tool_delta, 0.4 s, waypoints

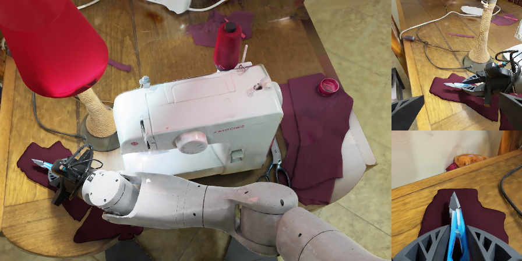R -367 760 242, -81 44 39, 43 -1 90, 19. L -430 523 78, 19 57 80, 97 -1 -22, 90. Camera 796, 0 91 42, 100 0 0

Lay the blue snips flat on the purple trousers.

R489504507500500500481
